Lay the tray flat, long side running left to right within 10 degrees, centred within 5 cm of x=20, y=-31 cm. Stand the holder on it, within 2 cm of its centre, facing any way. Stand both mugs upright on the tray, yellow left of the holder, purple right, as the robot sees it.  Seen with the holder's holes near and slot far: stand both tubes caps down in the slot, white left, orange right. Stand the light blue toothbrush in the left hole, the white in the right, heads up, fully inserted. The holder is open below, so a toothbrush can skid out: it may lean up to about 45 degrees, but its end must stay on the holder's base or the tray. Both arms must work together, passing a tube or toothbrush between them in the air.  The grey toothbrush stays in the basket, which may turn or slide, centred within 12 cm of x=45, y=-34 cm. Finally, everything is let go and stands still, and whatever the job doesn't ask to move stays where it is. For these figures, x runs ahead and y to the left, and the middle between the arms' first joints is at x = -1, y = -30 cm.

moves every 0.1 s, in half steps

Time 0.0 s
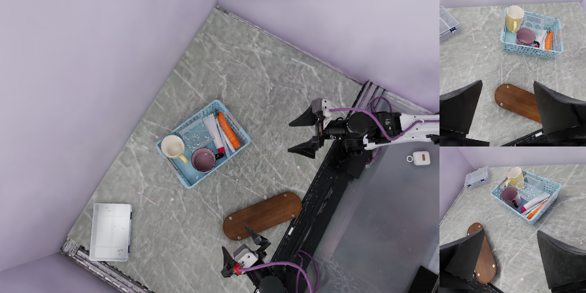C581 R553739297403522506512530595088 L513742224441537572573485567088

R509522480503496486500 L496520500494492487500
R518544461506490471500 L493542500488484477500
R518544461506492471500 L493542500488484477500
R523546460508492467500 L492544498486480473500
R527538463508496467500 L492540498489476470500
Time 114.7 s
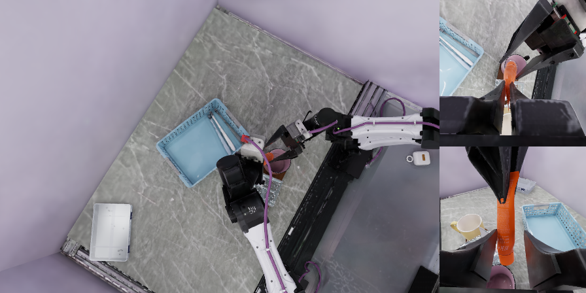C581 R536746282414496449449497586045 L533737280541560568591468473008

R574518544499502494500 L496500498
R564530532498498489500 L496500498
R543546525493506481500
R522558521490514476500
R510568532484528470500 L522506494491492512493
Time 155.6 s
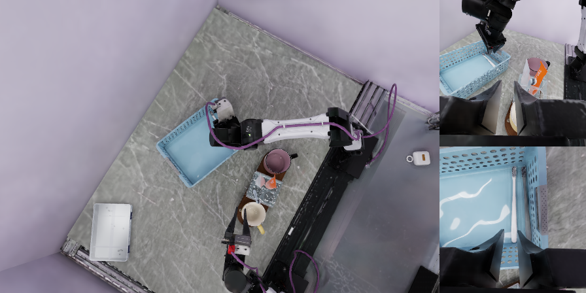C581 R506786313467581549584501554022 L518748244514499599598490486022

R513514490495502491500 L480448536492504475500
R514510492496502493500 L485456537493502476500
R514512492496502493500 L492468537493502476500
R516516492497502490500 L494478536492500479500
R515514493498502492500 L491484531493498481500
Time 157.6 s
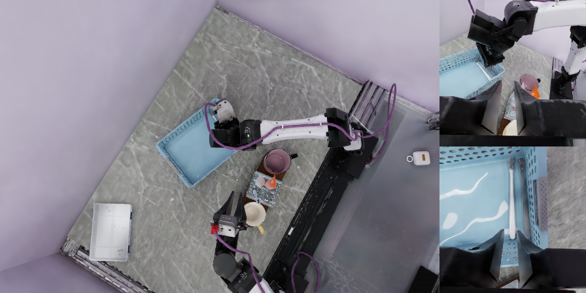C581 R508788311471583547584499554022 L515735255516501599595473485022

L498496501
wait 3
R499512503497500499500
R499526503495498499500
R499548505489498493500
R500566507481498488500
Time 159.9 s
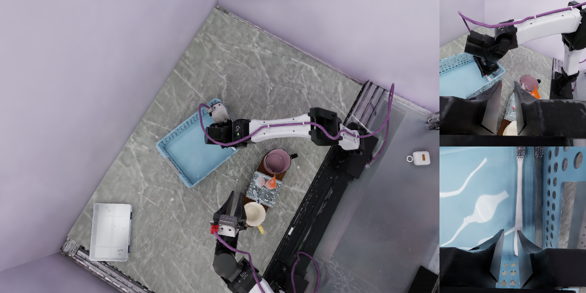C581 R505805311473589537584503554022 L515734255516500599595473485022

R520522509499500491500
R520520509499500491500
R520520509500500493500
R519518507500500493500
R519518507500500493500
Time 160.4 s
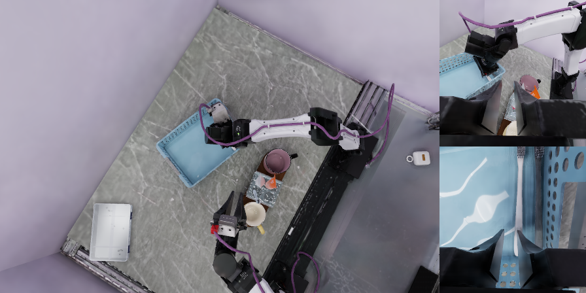C581 R505805311473589537584503555022 L515734255516500599595473485022

R519518507499500491500
R519518507499502491500
R519518507499502491500
R519518507499502491500
R519518507499502491500
R519518507499502491500
R520496506499502491500
R520472506499502491500
R520450506500502493500
R519428507
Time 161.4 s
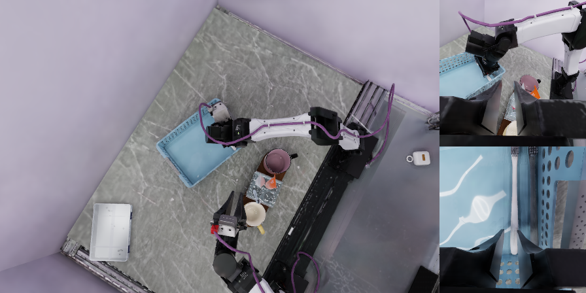C581 R507805311476590537584500555022 L515734255516500599595473485022

R511398498514500508500
R504372491526500519500
R505384492526500519500
R503400493520502518500
R506432499514502512500
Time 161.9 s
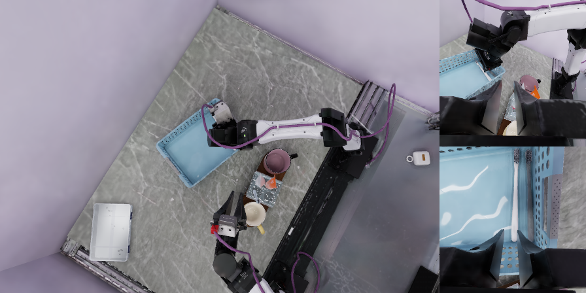C581 R507793310471586543583500556022 L515734255516500599595473485022

R509456506509506506500
R509462506508506505500
R507460508506506506500
R505462504507504508500
R499464503505502509500
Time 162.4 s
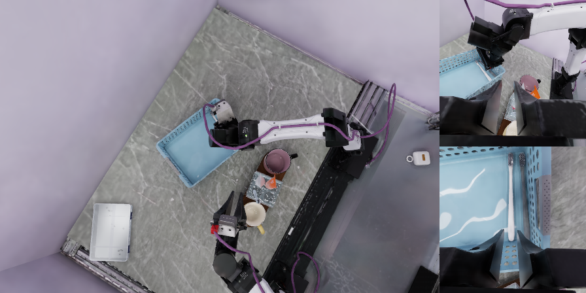C581 R508792311472585546584498555022 L515734255516500599595473485022

R497472499502502508500
R498490497
R499506494
R499512494
R498510497
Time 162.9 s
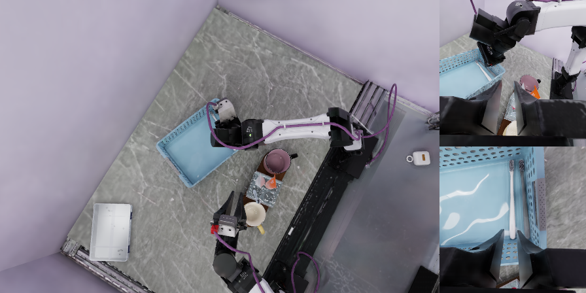C581 R508787312469583547584501554022 L515734255516500599595473485022

R499510498
R499510498
R497510499
R499510498
R499510498
R499510498
R500524500497498495500
R500538500494498494500
R499556503489498490500
R496564505484498489500
R495560503482498490500
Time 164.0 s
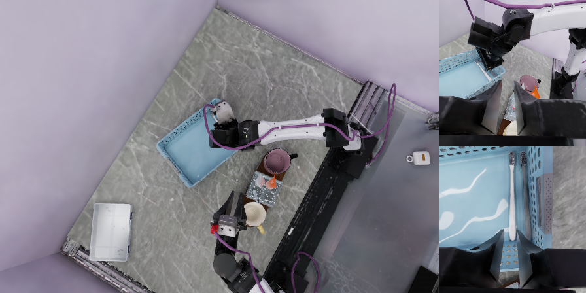C581 R508793311473585545584498554022 L515734255516500599595473485022

R495552508483498492500
R494538506486498497500
R492528502488496500500
R493522500491496501500
R496526500492496498500
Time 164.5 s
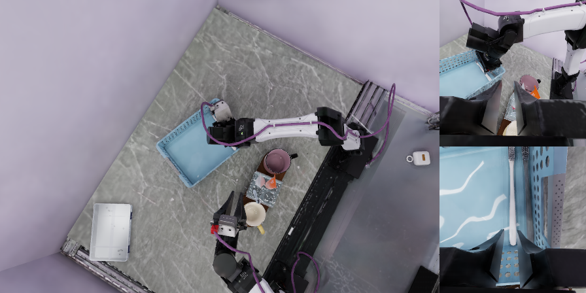C581 R507798311475588540584500554022 L515734255516500599595473485022

R499530503493498497500
R502534503492498495500
R501534506493498497500
R501530506493498497500
R501524506496498498500
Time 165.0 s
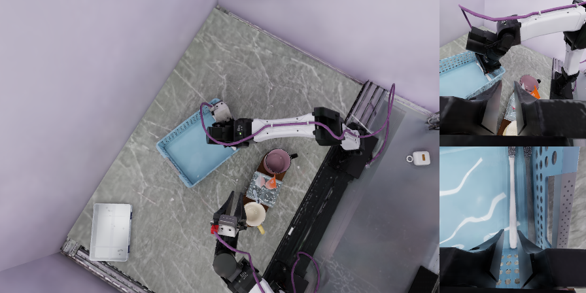C581 R507801311476589539585500553022 L515734255516500599595473485022

R500518504
R502516503
R502514503
R502514503
R502512503
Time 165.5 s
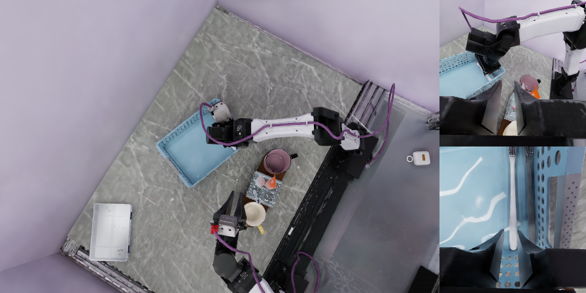C581 R507803311476589538584500554022 L515734255516500599595473485022

R502510503
R502506503
hold
hold
hold
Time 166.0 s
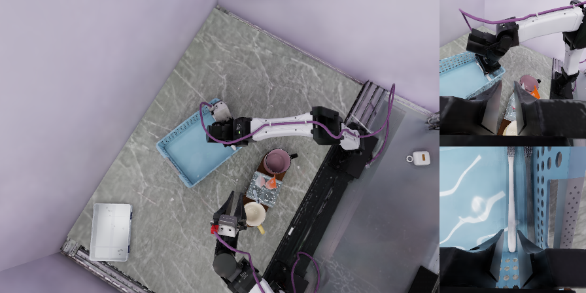C581 R508804312476590537584500554022 L515734255516500599595473485022

hold
R500504500
R500510500
R502516499
R502518499
R500520500
R497518499
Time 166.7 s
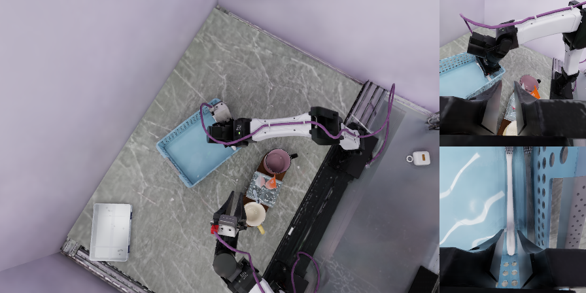C581 R508806312477590537584499554022 L515734255516500599595473485022

R497512499
R497506499
hold
hold
hold
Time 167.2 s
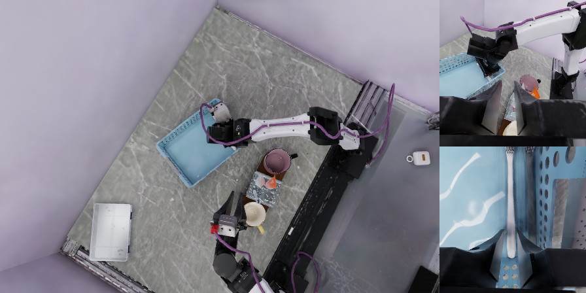C581 R508808312476590537584500554022 L515734255516500599595473485022

hold
R500500500500500500477
R500500500500500500477
R500502500500500500486
R500500500500500500487
R500502500500500500487
R500502500500500500487
R498486504510500505490
R496472505520500514490
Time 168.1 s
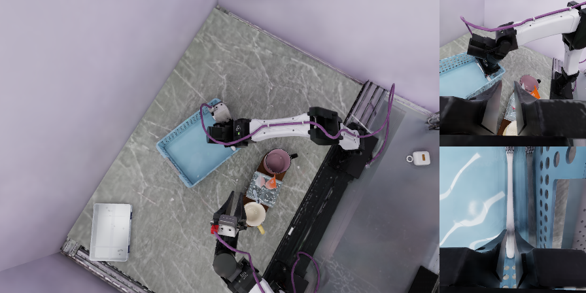C581 R508808312476590537584500554013 L515734255516500599595473485023

R492460507530502519490
R490446515540502523490
R492416517547504528490
R493390519550504533490
R491396520542506531490
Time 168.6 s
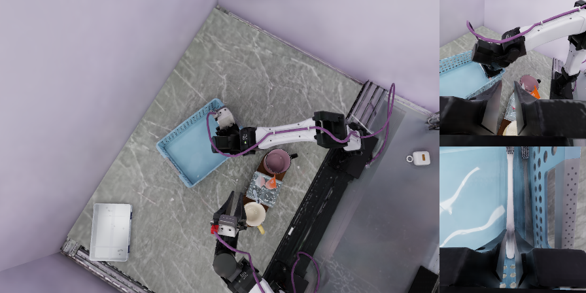C581 R509804312469579552583496555013 L515734255516500599595473485023

R484374517542504535490
R483360515543504537490
R492372514540504532490
R495362510541504533490
R497358511542504535490
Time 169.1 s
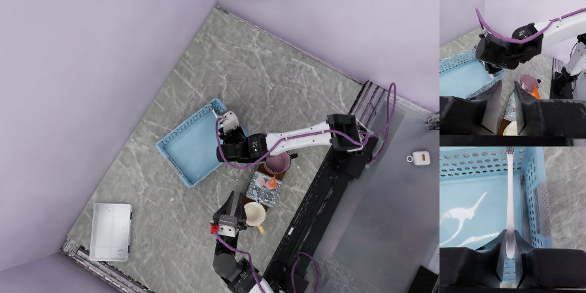C581 R507789312458563566583497556013 L515734255516500599595473485023

R501372513539504533490
R504382507534498533490
R504396502529494532490
R506404499527490533490
R501402495525488534490
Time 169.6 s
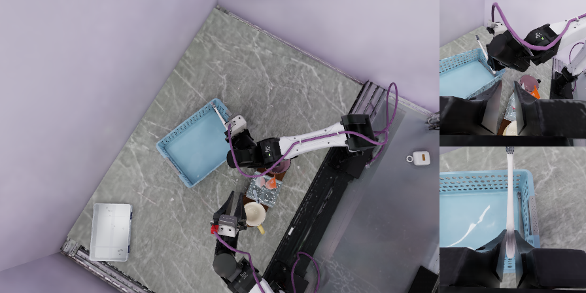C581 R509779312449547572580497560013 L515734255516500599595473485023

R503404489523482538490
R501404486521478539490
R505408481520472541490
R502408476517468543490
R500412469515466545490 L504508530497500502500
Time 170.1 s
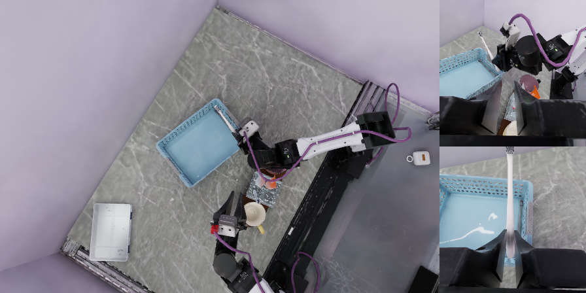C581 R513775310435534568571497570013 L515734255516500599595473485023

R495414465513462544490 L508514559492502502500
R492416463508464540490 L508518570492502502500
R493420462508462540490 L506522579490500503500
R495420461506460541490 L501524579489496505500
R499426461506462536490 L501518574491496505500
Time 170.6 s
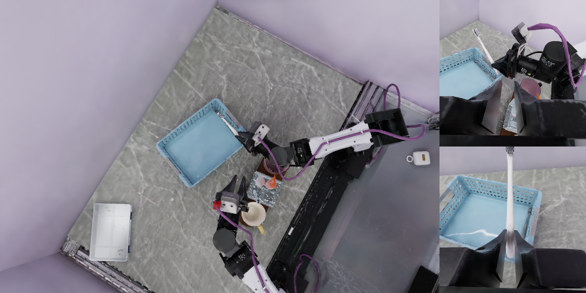C581 R516771306418520554555500584013 L518738269520506598594472483023

R500424458507460538490 L501520579490498506500
R498420459505462539490 L498522574490498506500
R500424462504462537490 L500520573491498505500
R498428471504472533490 L501514548494498506500
R503426466505466535490 L500508523496498505500
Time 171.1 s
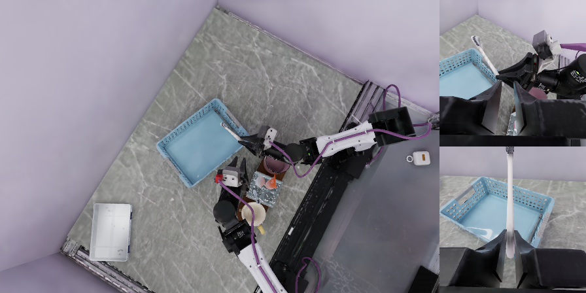C581 R518769301408511539539502592013 L518742282520512597595472484023

R508426463507460538490 L497498507499498505500
R507432470505466535490 L498492504501498506500
R507426470504464537490 L499494503
R506420468505466539490 L499496503
R511424468506464536490 L501496502
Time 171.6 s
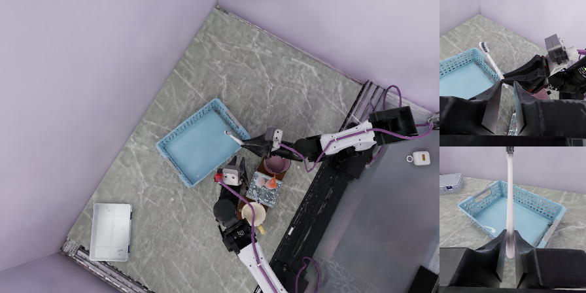C581 R520768297402501520520501598013 L518743282518513597595473486023

R507428473504472533490 L503496501
R507426473504474533490 L503494501
R508428474504474533490 L503496501
R513434476505472532490 L503496501
R513436476505472532490
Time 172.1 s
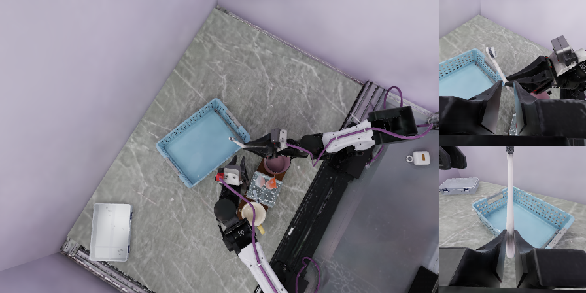C581 R521766294401494508508500600013 L518743283519513597595474485023

R512436477504476530490
R506438480502482527490
R504444484502488522490
R503450489500492519490
R502454492500494516490
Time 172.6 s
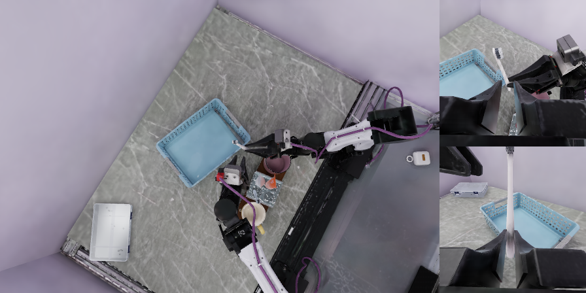C581 R523763292401487499499499600013 L518743283519513597595474485023

R503458493500494516490
R502460496499496514490
R502466499500498512490
R502476499500500507490
R500488500
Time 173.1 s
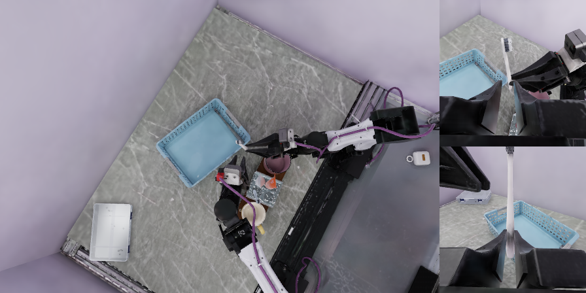C581 R523758291402481497497499600013 L518743283519513597595474485023

hold
hold
R497504499
R497504499
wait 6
L502498515501500497500
L504500530499500494500
L503500528
L501504537497500495500
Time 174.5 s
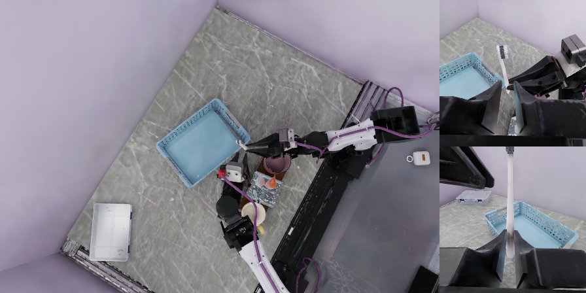C581 R523757291402481497497499600013 L520741285520512597595474484023

L497516534496498493500
L497516534496498493500
L498520532494498494500
L496516528
L495512526
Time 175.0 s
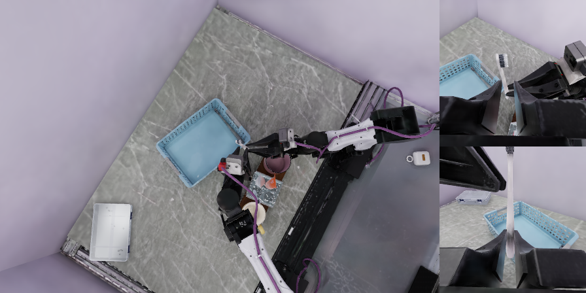C581 R523757291402481497498499600013 L520741290520512597595472485023

L497514525
L499518526
L499520526
L499520522
L498518515
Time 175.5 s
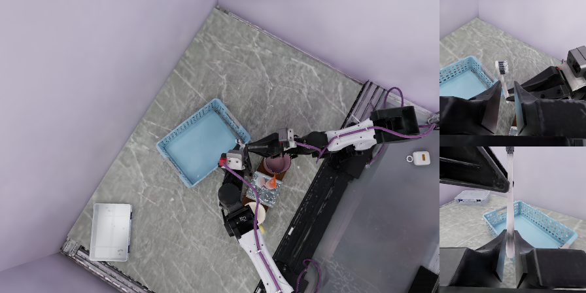C581 R523758292402481498498499600013 L520742293519513597595472486023

L496514512
L496512509
L496512509
L498510504
L499504503
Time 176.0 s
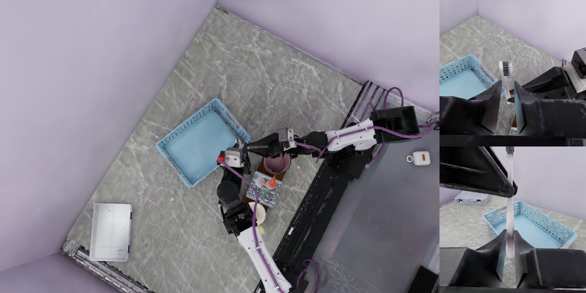C581 R523758292402481498498499600013 L520743294519514597595471486023

hold
hold
hold
hold
hold
L502500499500500500478
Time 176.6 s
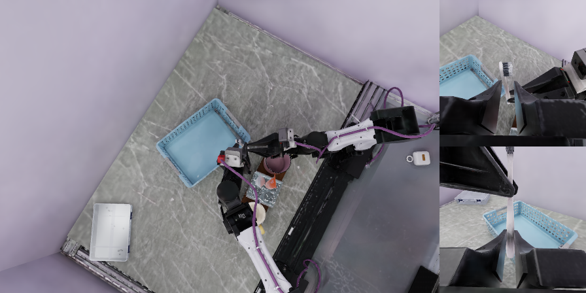C581 R523758292402481498498499600013 L520743294519514597595471486019

L500500500500500500478
L499500498500500500486
L502500499500502500495
L502500499500502500495
L502500499500502500495
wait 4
R500498500500498500521
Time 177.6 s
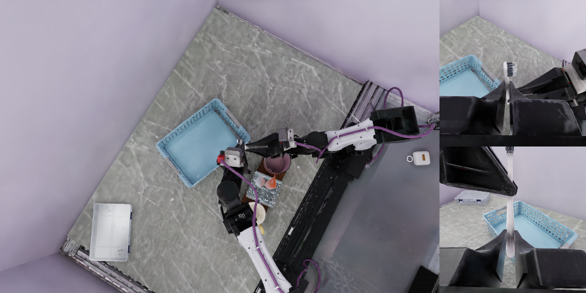C581 R523758291402481498498499600013 L520743294518514597595471487006

R500498500500498500521
R500498500500498500519
hold
hold
hold
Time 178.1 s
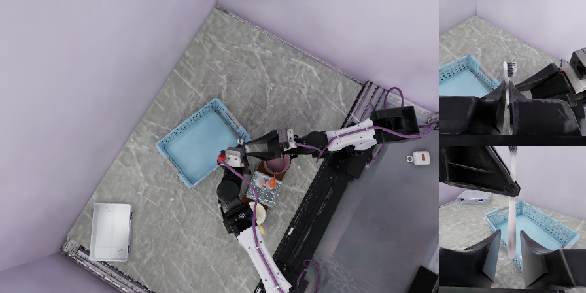C581 R523758291402481496496498600033 L520743294520514597594471485006

hold
R518502503
R535504504
R561510505
R583518506
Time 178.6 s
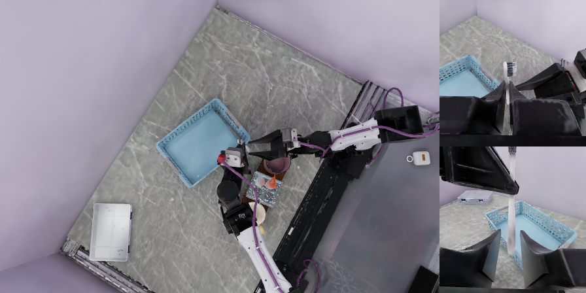C581 R527757291402480496496499600033 L520743294520514597594471485006

R584512519500502493500
R577500535501504486500
R561482559500502472500 L508474467503498505495
R549486578502502457500 L516446434503498510495
R536500583501498441500 L527420402507498515495
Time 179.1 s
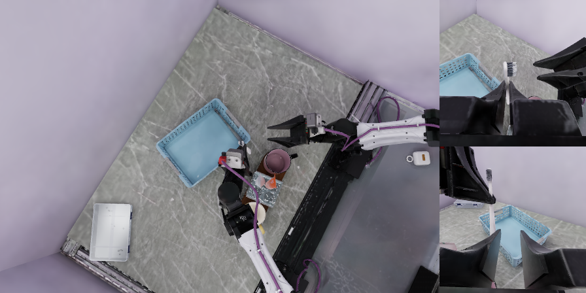C581 R540743303402479502503497600033 L522741291520514597595471485006

R527508572498492431500 L533398381510498520495
R519544535495486438500 L529408386510498520495
R514570501492484451500 L524440401503498517495
R509580476493484465500 L522474417495500510495
R505564478494488475500 L522490421491500508495
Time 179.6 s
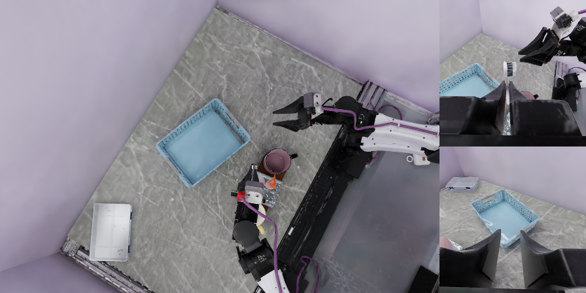C581 R543742312400502501501498600033 L526719273516507598598483485006

R502542487498492485500 L526488419492502510495
R501530490499496491500 L524484424496502509495
R499522494500498496500 L533494426500502512495
R501516497 L536510429500502512495
R499512498 L544548441497502511495
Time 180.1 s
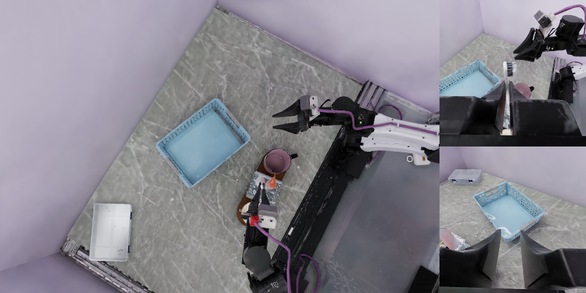C581 R543746311400507498498499600033 L531714259515507599598490486006

R498508501 L545578451496502509495
L533576470497502507495
R499498503 L530580484500500507495
R499494503 L524572493503498510495
R499492503 L528576492506498510495
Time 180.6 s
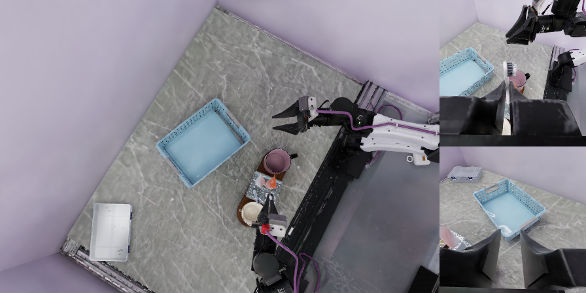C581 R543748310400508497497500600033 L538728253517511598598490485006

R499490503 L520552495508498509495
R499492503 L512538497511496510495
R499494503 L509528499511496510495
L512532497509498511495
L511530495508498509495
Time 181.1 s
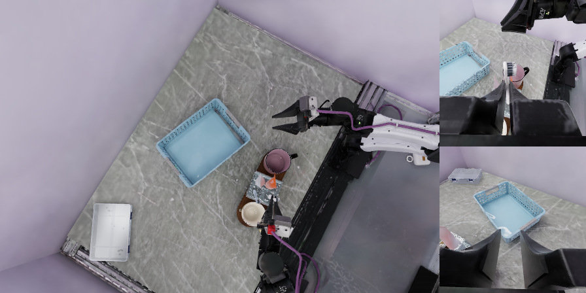C581 R543747310400507497497499600033 L543738252517511598598491484006

L508524498508498509495
L505522497507498508495
L505520497507498508495
L505518497507498508495
L508518498507498508495
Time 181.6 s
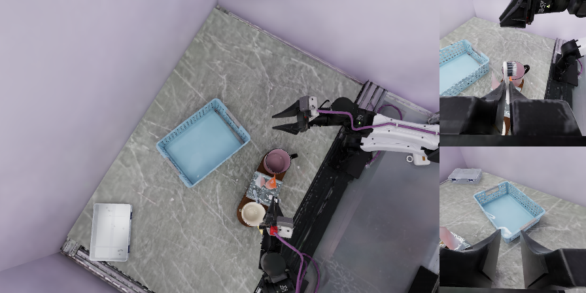C581 R543747310400507497497499600033 L544743252516510598599493485006

L508518498507498508495
L503514498506498506495
L501510497506498506495
L499504498506498506495
L499504498505500504495
